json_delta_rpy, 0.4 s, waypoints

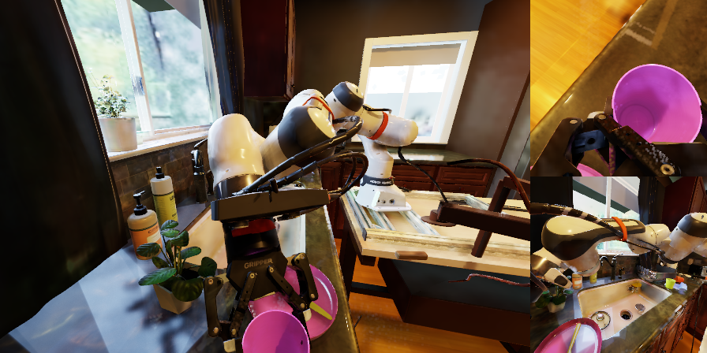R 330 790 110, -37 59 -72, 82 57 4, 75. Camera 309 934 377, 21 -93 -31, -97 -22 0

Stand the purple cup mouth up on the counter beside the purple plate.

{"arm": {"position": {"x": 1.5, "y": -2.8, "z": -7.7}, "rotation": {"roll": -1.0, "pitch": 1.3, "yaw": -0.3}, "grip": 0.40}}
